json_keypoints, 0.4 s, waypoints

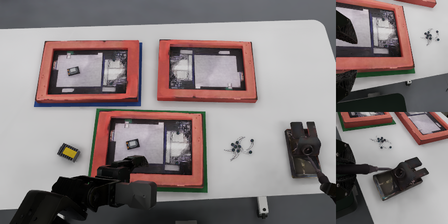R 269 -399 123, 42 39 -82, -28 -80 -53, 19. L 314 39 70, 29 -45 -84, -94 4 -34, 50. Camera 161 -5 859, 39 -2 -92, -1 -100 2
{"right": {"points": [218.6, -446.1, 221.8, 274.5, -383.7, 133.7, 263.7, -414.8, 113.3]}, "left": {"points": [279.1, 93.6, 171.7, 281.3, 40.8, 58.4, 346.7, 38.0, 82.5]}}

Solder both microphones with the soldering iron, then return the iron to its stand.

{"right": {"points": [213.3, -457.4, 220.1, 266.1, -402.4, 126.9, 260.9, -418.7, 116.4]}, "left": {"points": [278.9, 93.3, 171.9, 281.0, 40.6, 58.6, 346.6, 37.8, 82.7]}}
